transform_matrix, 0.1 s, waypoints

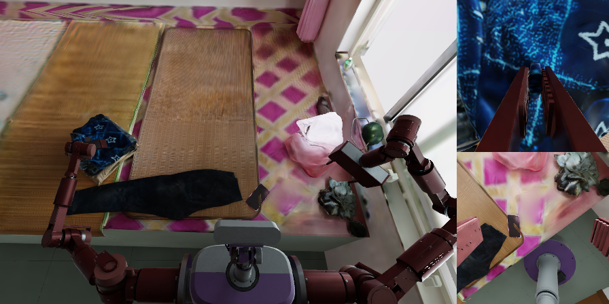R 376 -373 526, 26 -1 -97, -65 -74 -17, 92. L 648 762 192, 50 17 -85, 32 -95 -1, 9. Camera -2 55 1310, 50 -1 -87, 1 -100 2
right matrix: 0.712 -0.654 0.255 0.376 -0.676 -0.737 -0.006 -0.373 0.192 -0.168 -0.967 0.526; gripper: 0.092
left matrix: 0.804 0.316 0.503 0.648 0.264 -0.949 0.173 0.762 0.532 -0.006 -0.847 0.192; gripper: 0.009

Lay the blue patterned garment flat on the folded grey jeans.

right matrix: 0.712 -0.654 0.255 0.375 -0.675 -0.737 -0.005 -0.373 0.191 -0.169 -0.967 0.526
left matrix: 0.807 0.306 0.505 0.647 0.256 -0.952 0.168 0.762 0.532 -0.006 -0.847 0.188; gripper: 0.000
